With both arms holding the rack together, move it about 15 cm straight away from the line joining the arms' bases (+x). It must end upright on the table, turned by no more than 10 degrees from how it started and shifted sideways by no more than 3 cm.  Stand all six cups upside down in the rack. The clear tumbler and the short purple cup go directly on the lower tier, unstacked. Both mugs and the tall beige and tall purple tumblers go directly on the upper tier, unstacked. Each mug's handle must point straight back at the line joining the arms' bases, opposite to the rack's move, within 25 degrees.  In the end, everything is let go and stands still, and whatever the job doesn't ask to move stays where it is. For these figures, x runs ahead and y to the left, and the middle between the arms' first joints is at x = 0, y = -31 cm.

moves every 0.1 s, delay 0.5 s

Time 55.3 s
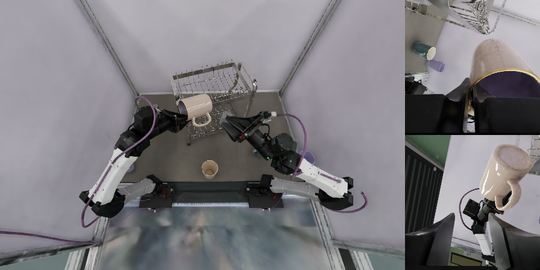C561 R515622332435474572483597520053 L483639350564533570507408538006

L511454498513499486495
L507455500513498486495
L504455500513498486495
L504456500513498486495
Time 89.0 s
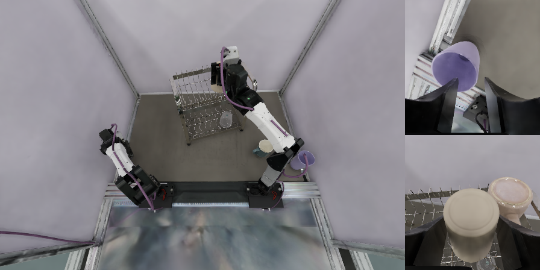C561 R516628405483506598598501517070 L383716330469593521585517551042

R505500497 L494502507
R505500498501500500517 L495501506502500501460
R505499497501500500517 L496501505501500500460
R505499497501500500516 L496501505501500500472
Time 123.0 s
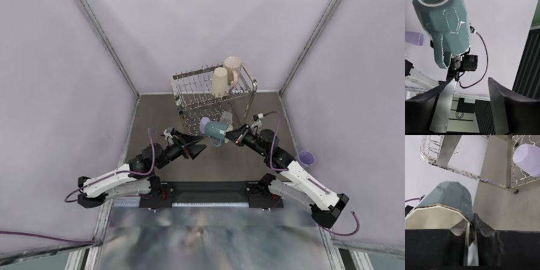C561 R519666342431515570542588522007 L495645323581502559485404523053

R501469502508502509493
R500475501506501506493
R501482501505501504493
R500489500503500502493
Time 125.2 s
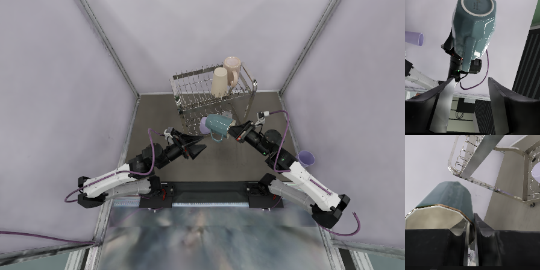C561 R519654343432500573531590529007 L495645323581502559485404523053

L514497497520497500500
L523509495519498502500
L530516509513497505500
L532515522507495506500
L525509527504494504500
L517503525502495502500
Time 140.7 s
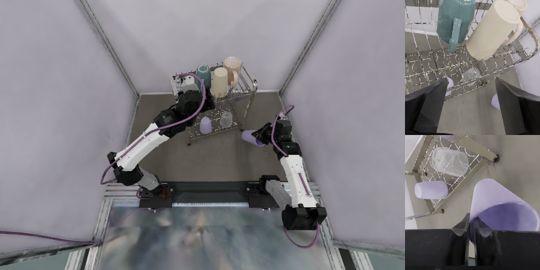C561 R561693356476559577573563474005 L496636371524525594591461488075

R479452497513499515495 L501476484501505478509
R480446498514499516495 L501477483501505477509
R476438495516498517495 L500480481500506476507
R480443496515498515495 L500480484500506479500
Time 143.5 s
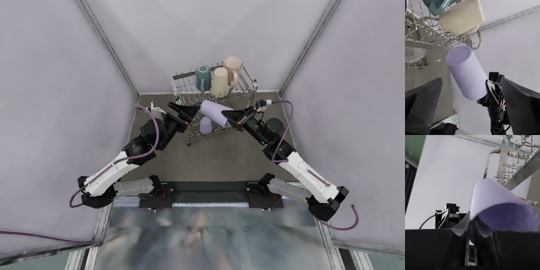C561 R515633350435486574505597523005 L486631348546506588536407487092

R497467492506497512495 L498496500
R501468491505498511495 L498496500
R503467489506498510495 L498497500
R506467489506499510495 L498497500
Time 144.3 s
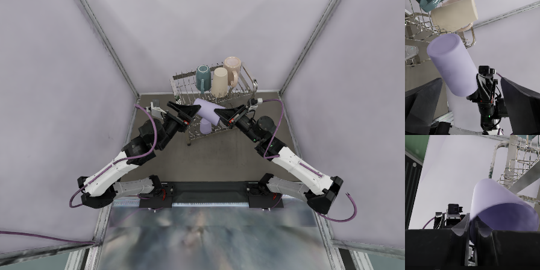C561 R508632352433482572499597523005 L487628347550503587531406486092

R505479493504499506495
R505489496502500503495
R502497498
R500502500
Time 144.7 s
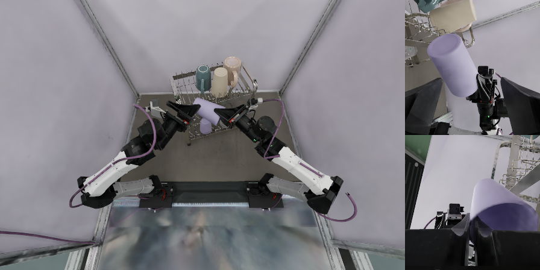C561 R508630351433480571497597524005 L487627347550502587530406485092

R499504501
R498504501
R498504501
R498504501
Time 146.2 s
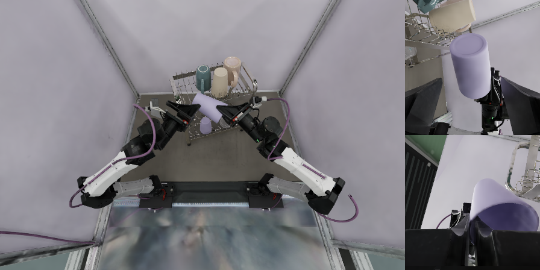C561 R509623349434473570490596528005 L487627347550502587530406485092

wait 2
L505499508498504494500
L510498517496507488500
L516499527496506489500
L521500530497505491500
L525503524498505495500
L520499519499504496500
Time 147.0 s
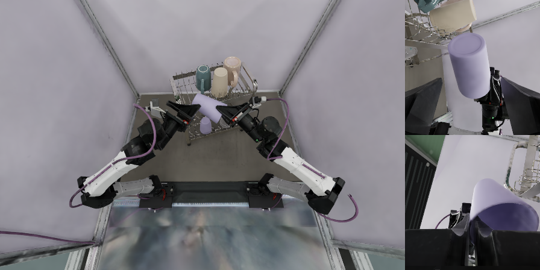C561 R509624349434474570490596527005 L487627347550502587531406485092

L510492511501503495500
R501497498 L502486504502502494500
R501497498 L501486501502502494460
R501497498 L501488500502501495460
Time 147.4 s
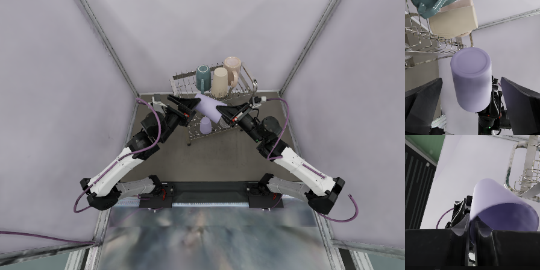C561 R509624349434474570490596527005 L489629356550504586526404490092

R501496498 L501489501502501495460
R502495498 L501494501501501497460
R502495499 L501494501501501497460
R502495499 L500494501501501497460
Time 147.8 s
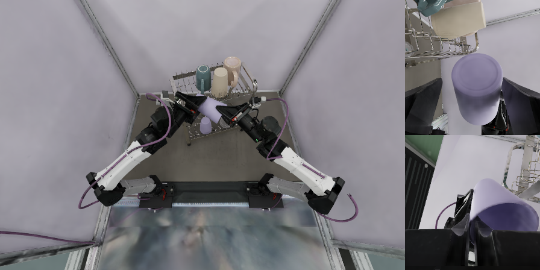C561 R509625350434475571492596526005 L493632360551507585526404492087

R502495498 L500494501501500497490
R501495497 L500494501501500497490
R501495498502499502537 L500494500501500497490
R501496498502500502537 L500495500
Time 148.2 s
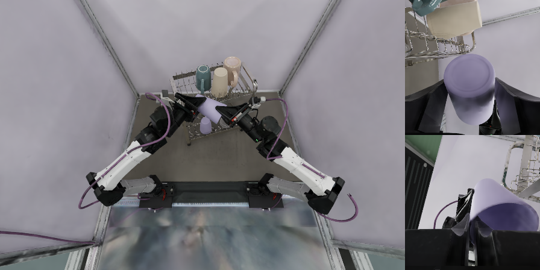C561 R509625350434476571492596526005 L494630360552505585525404491069

R501498499501500501530 L500496500
R497508501498500498500
R495515505496500496500
R494517506495500495500
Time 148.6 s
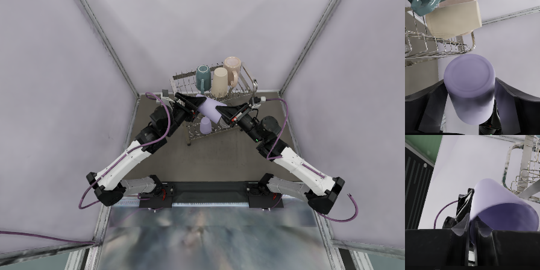C561 R509625350434475571492596526007 L494630360553505585524403490069

R494517506495500495500
R498521500494498494500
R503523493494496494500
R519518488497498497500 L493501500504498509490
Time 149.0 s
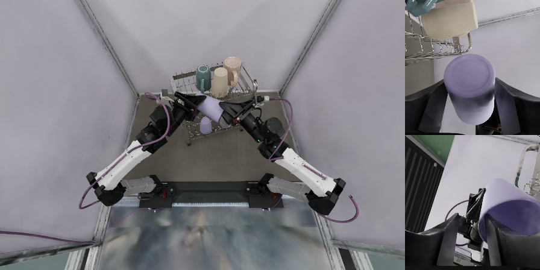C561 R511620348435467569486594531041 L494629361553503585521403490069

R534512486500501500500 L486500501507497516490
R530505490 L481493503511496523490
R516501493 L477487504513495526490
R501503497 L479482506515496528490
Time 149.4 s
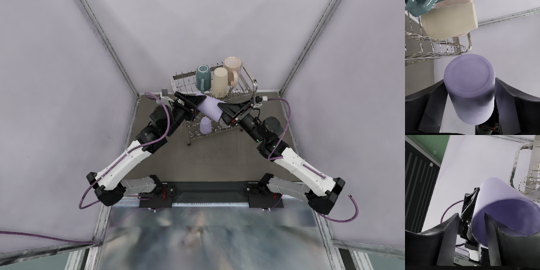C561 R510623348434472569489595528041 L494629361553503585521403490069

R495508502498499498500 L484485509514497529490
R497507502 L489490516513499531490
R498505501 L492492520512500532490
R498504500 L493492525512501533490
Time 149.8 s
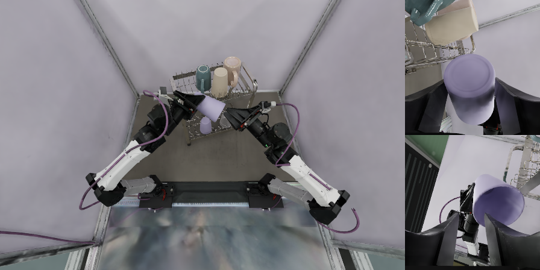C561 R519625344435471570489595529041 L491626361551502586532407484069

R498503500 L493491526512501533490
R499503500 L493494529512501533490
R499502500 L493496531512500532490
L493501532511500532490
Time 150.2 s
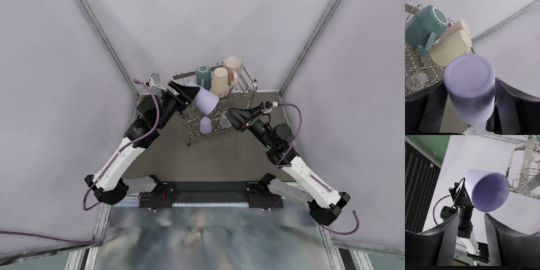C561 R519625344435471570489595529041 L486616365547497588551420470069

L494504532510499532490
L494508530509499532490
L495511528509499532490
L495515527508499531490
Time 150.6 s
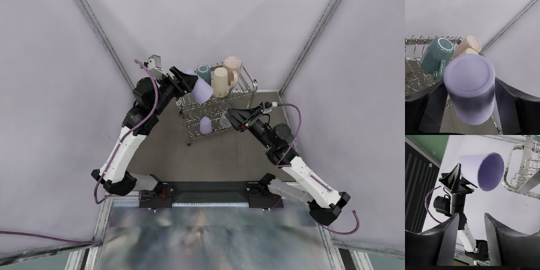C561 R519626344435472570489595528041 L483609373546497589568438462069

L496518526507499529490
L497516518504500521490
L498518514501500516490
L497518510498500511490
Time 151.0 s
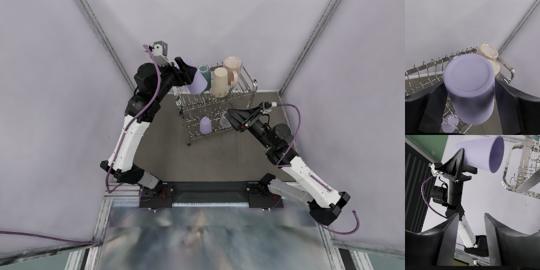C561 R519626344434472570489596528041 L481607385545497589584466457069

L497517509498500509490
L497517509497500507490
L498517508497500506490
L499518508496500505490
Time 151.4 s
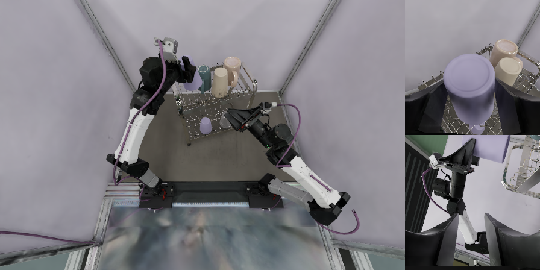C561 R519626344434472570489596528041 L480610393544501590589490456069

L500519508496500505490
L500520509495499505490
L500521509495499505490
L500520508495499505490
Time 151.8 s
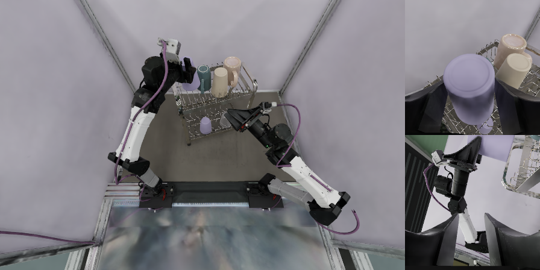C561 R519626344434472570489596528041 L479612395544504590590496456069

L499517505496500504490
L498514503496500504490
L498513503497500503490
L499513502497500503490
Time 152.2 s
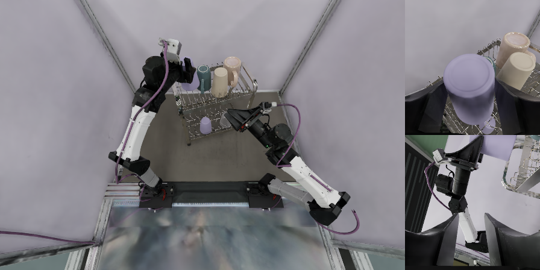C561 R519626344434472570489596528041 L479614397543505590590497457069

L499513502497500503490
L500512502497500503490
L499510501497500502490
L500506500
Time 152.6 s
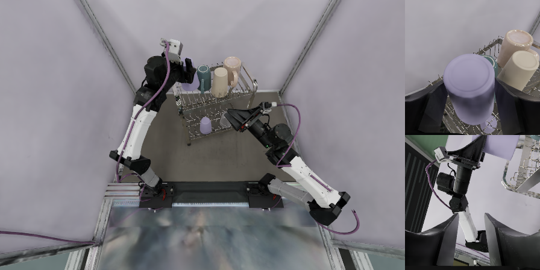C561 R519626344434472570489596528041 L479615398543506590590498457069

L500504500
L500503500
hold
hold
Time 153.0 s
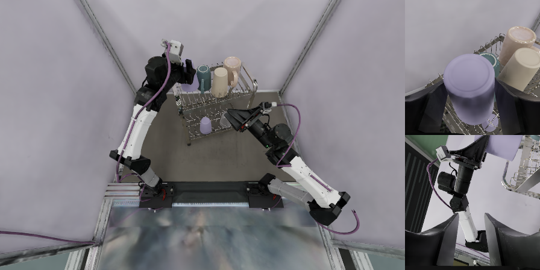C561 R519626344434472570489595528041 L479617398543508590590499457069

hold
L500498500
L500498500
L500498500
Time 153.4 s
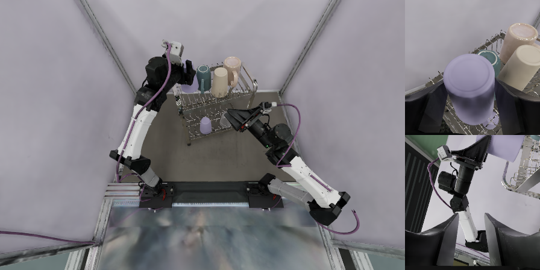C561 R519626344434472570489595528041 L479618398543510590590499457069

L500498500
hold
L500498500
L500498500
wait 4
L500499500504499500490
L501500500507499500490
L502503499508499500490
L502498494509500499490
L499499492509500498490
L497506490508499498490
L497512490506499499490
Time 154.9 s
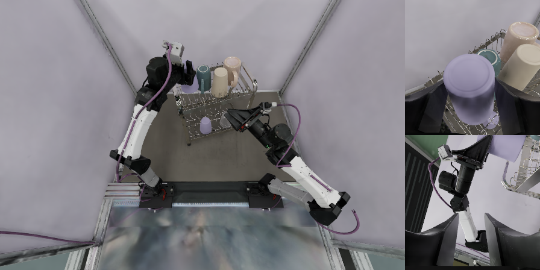C561 R519626344434472570489595528041 L479619398543510590590499457069

L498514492505499499490
L499508494505499499490
L499511495502499500490
L500510496
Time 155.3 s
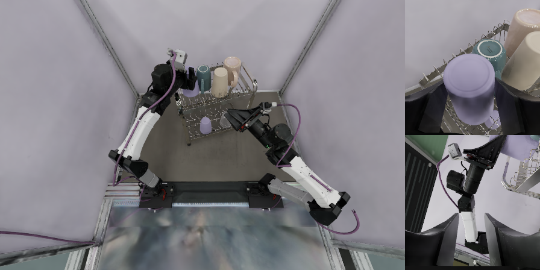C561 R519626344434472570489595528041 L480628400543512590590501457069

L501510497
L501510497498499502519
L501510497498499502519
L500510497498499502518
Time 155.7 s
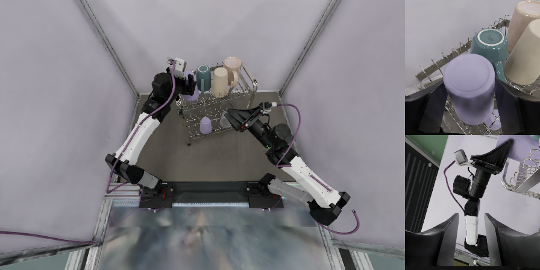C561 R519626344434472570489595528041 L479633398543508590590502457069

L500507497
L500501496
L500497496
L499497496
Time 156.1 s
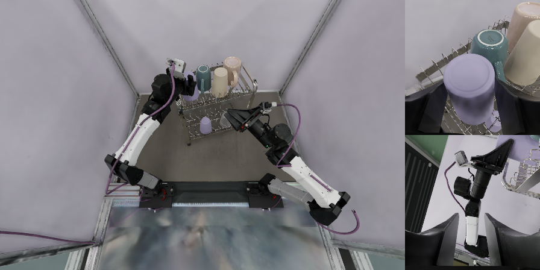C561 R519626344434472570489595528041 L479634398543507590590502457077

L499498498
hold
L496505493497500502500
L492509486494500503500
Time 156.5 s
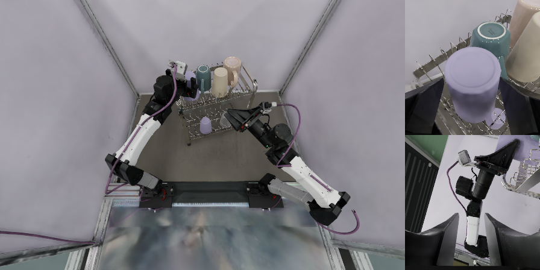C561 R519626344434472570489595528041 L479637398542509590590502457087

L489498474496502502500
L488485464499503501500
L485477466502504499500
L484476471504504498500
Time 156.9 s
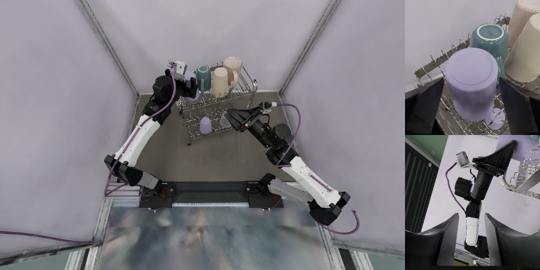C561 R519626344434472570489595528041 L479635397542508590591502458087

L487489486502503499500
L491502498
L493513507497501501500
L495517510496500502500
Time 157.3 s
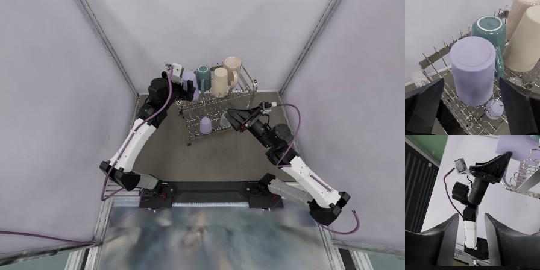C561 R519626344434472570489595528041 L475633390542511590590503457087

L495514508496500501500
L494510507
L494509507
L496508506
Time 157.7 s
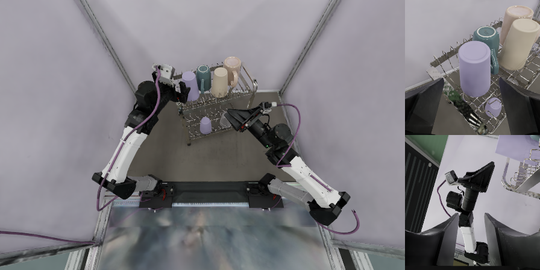C561 R519626344434472570489595528041 L471626383544505590590503456087

L499504504
L500502503
L500502503
L500502503
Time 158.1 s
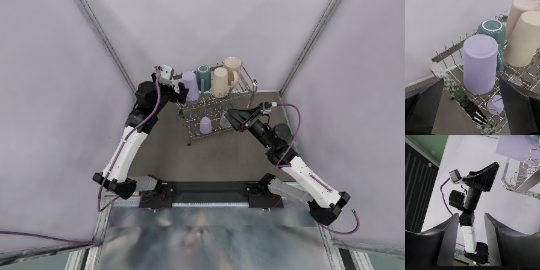C561 R519626344434472570489595528041 L469629384542508590590503458087

L500502503
L500502503
L501502502
L502502502
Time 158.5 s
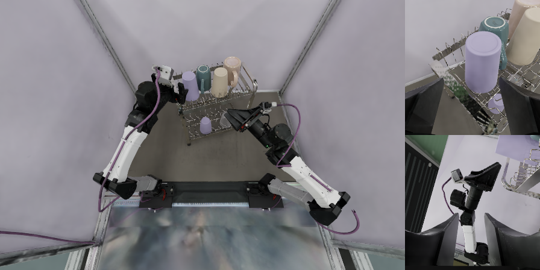C561 R519626344434472570489595528041 L468631385542509590591503458087

L502502502
L501501502
L501501502
L501501502
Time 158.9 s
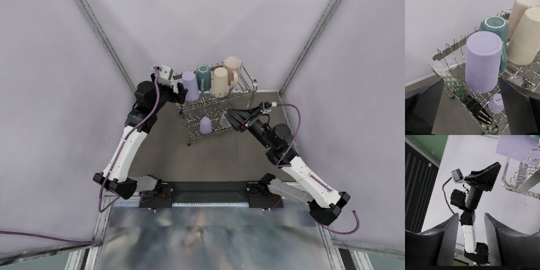C561 R519626344434472570489595528041 L467631385543509590590503457087

L501501502
L501501502
L500501502
hold
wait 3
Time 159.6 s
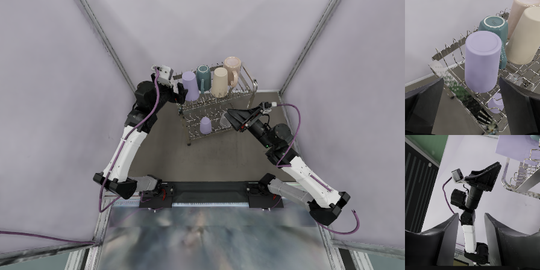C561 R519626344434472570489595528041 L468631385543509590590503456087

hold
hold
hold
hold
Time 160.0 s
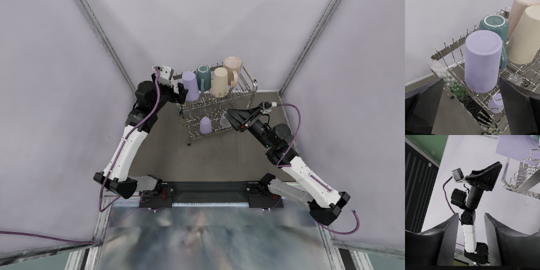C561 R519626344434472570489595528041 L468631386543510590590503456087

hold
hold
hold
hold
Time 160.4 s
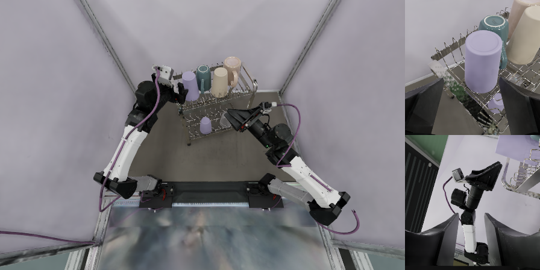C561 R519626344434472570489595528041 L468631386543509590590503456087

hold
hold
hold
hold
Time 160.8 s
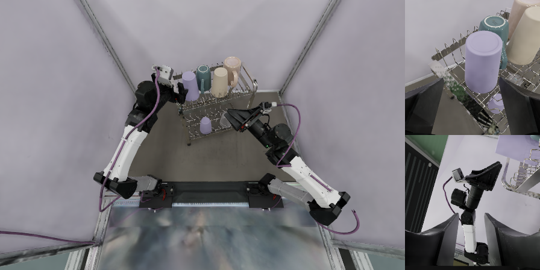C561 R519626344434472570489595528041 L468631386543509590590502456087

done
